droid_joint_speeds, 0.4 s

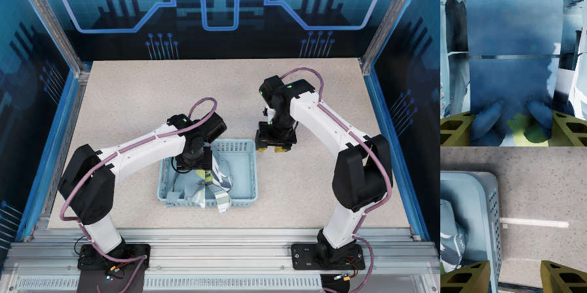R joints 24 101 86 -74 -9 24, 287 -145 130, -5 15 -99, 1 -99 -15, 39. L joints -46 99 76 -60 -8 -47, 251 74 98, 17 2 -98, 1 -100 -2, 47. Camera -171 -11 943, 50 1 -87, 0 -100 -1

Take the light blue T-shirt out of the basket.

[0.00, 0.00, 0.00, 0.00, 0.00, 0.00, 0.57, 0.00, 0.08, 0.69, -0.61, 0.00, 0.00, 0.97]
